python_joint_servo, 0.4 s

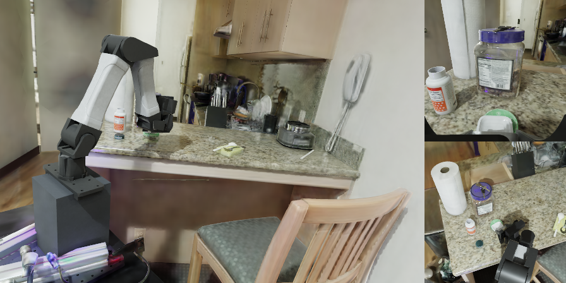R joints 3 116 41 63 -58 -10, 408 163 56, 47 88 -11, 88 -47 0, 57. Camera -302 -637 351, 79 54 -29, 60 -79 15
arm.servo_j([0.055, 2.028, 0.724, 1.105, -1.017, -0.171])
arm.gripper.move(0.057)

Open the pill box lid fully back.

arm.servo_j([0.052, 2.028, 0.704, 1.123, -1.030, -0.160])
arm.gripper.move(0.047)
